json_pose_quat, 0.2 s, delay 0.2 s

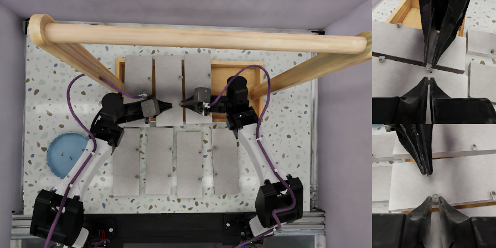R 453 -60 99, 9 97 -24, 100 -10 -2, 9. L 445 -6 115, 20 -96 -19, -97 -22 7, 5. Camera 378 -20 900, 1 -6 -100, -2 -100 5
{"right": {"position": [0.453, -0.060, 0.099], "rotation": [0.420, -0.587, -0.525, -0.451], "gripper": 0.009}, "left": {"position": [0.445, -0.006, 0.115], "rotation": [0.417, 0.615, -0.465, 0.481], "gripper": 0.005}}

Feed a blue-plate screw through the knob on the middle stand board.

{"right": {"position": [0.448, -0.060, 0.089], "rotation": [0.430, -0.583, -0.528, -0.444], "gripper": 0.004}, "left": {"position": [0.445, -0.017, 0.109], "rotation": [0.432, 0.617, -0.465, 0.465], "gripper": 0.000}}
